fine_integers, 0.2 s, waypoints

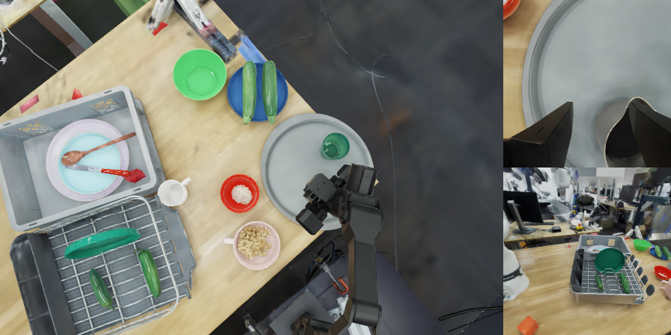R 255 -250 123, 40 4 -91, 10 -99 0, 38. Camera 331 -94 1054, 9 -8 -99, -65 -76 0
25478,-25015,12327,-30541,-1585,-6439,3798

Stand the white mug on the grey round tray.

31799,-21847,12913,-29700,-5104,-6269,3886
